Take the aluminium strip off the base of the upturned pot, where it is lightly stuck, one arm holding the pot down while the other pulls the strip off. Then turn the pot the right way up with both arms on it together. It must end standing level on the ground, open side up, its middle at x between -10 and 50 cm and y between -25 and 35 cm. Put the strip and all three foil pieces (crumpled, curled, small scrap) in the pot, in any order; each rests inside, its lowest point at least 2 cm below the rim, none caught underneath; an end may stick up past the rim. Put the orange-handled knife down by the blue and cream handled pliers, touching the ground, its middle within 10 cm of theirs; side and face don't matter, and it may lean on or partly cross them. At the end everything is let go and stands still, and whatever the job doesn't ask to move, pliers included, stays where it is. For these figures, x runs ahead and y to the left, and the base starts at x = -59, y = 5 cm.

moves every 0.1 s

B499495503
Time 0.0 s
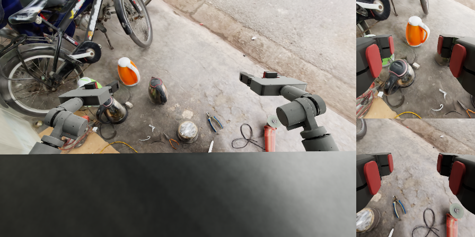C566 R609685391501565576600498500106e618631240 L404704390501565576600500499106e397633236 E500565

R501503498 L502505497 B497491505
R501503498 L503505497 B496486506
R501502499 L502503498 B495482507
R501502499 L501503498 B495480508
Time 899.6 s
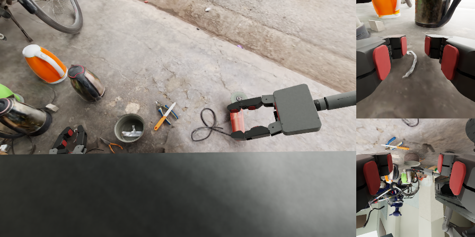C566 R562671323415553500500500400106e669575266 L356726333486530594599504513062e372625218 E500565

L500502500500500500516
L500503499
L501503499
L501502500501500500518
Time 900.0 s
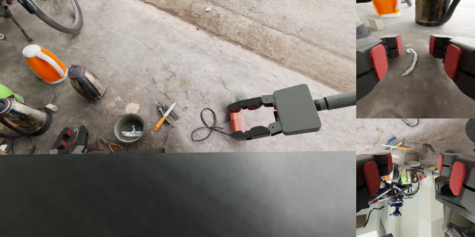C566 R562671323415553500500500400106e669575266 L356728333486530594599504514069e374626220 E500565

L500502499
L501502499500500500507
L501503499500500500511
L500503498
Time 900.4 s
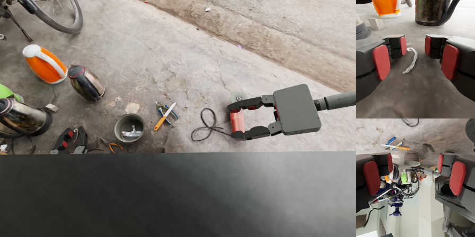C566 R562671323415553500500500400106e669575266 L356728332486529595599505513061e376627223 E500565

L501503499500500500517
L500502499
hold
hold
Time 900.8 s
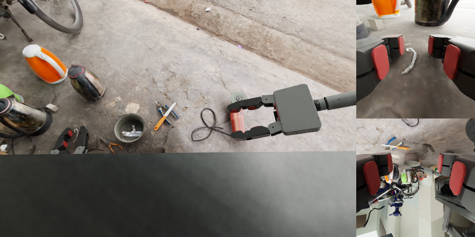C566 R562671323415553500500500400106e669575266 L356728333486529595599505513067e378628224 E500565

hold
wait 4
L500501498499500500496
L500501497
L499502495500500501508e502500500
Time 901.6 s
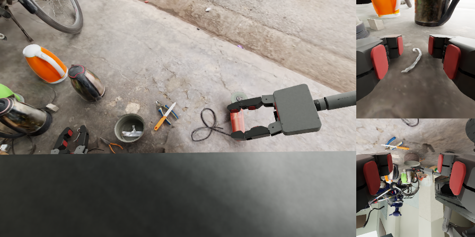C566 R562671323415553500500500400106e669575266 L356728333486529595599505513061e377627224 E500565

L500500497e503501501
L501499500500500500510e498499496
Le494497493
L500501499499500500506
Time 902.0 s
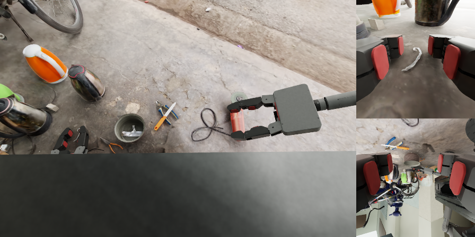C566 R562671323415553500500500400106e669575266 L357728333486529595599505513064e378628224 E500565

hold
hold
L499500500500500500506
hold
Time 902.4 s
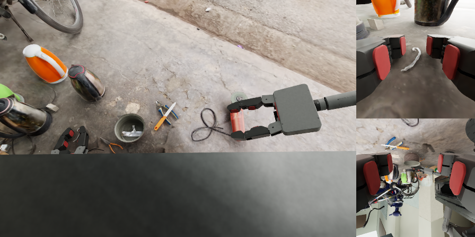C566 R562671323415553500500500400106e669575266 L356728333486529595599505513062e377628223 E500565

L500499500500500500511
hold
L500500500500500500509
hold
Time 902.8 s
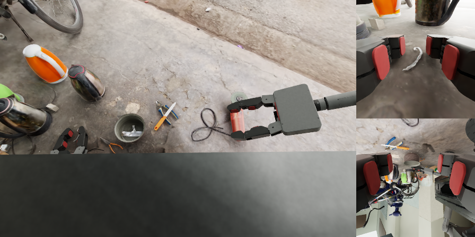C566 R562671323415553500500500400106e669575266 L356728332486529595599505513058e377627223 E500565

L500500500500500500505
hold
hold
hold
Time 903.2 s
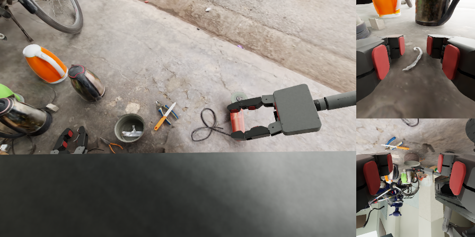C566 R562671323415553500500500400106e669575266 L356728332486529595599505514062e377627223 E500565

L500500500500500500506
hold
L500500500500500500507
hold
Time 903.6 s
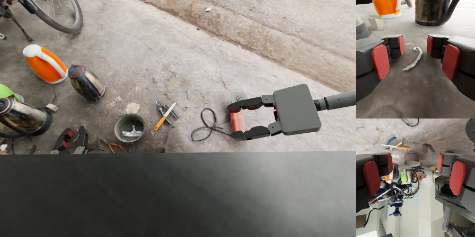C566 R562671323415553500500500400106e669575266 L356728332486529595599505514062e377627223 E500565

hold
L500500498500500500496
L500499497
L499499498500500500509
L499500498500500500511
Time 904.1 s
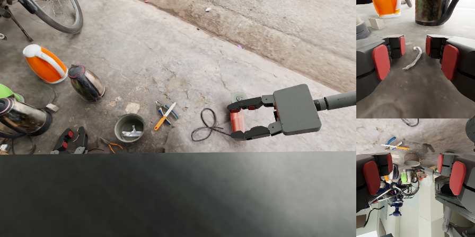C566 R562671323415553500500500400106e669575266 L356728332486529595599505513053e377627223 E500565

hold
L500499500500500500513
hold
L500501500500500500510
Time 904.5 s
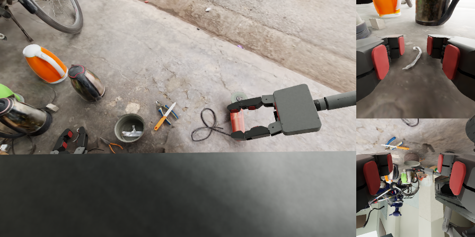C566 R562671323415553500500500400106e669575266 L356728331486529594599505514058e377627222 E500565

hold
hold
hold
L501500500500500500505
